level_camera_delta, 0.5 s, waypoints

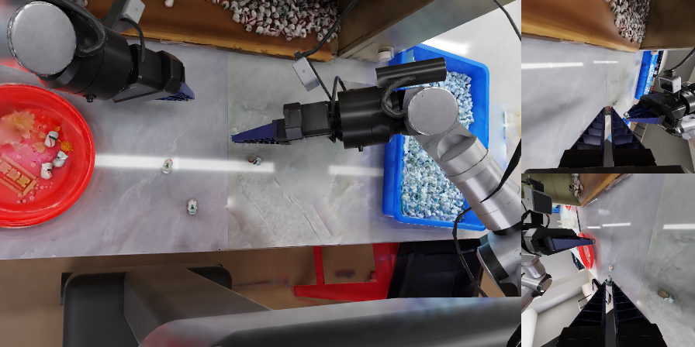R 235 629 129, -82 57 -4, 57 82 3, 12. L 151 639 191, 79 61 8, 61 -79 5, 12. Camera 715, 40 91 10, 92 -40 0

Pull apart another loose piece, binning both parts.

R647488494502500468488 L462511628521474576488
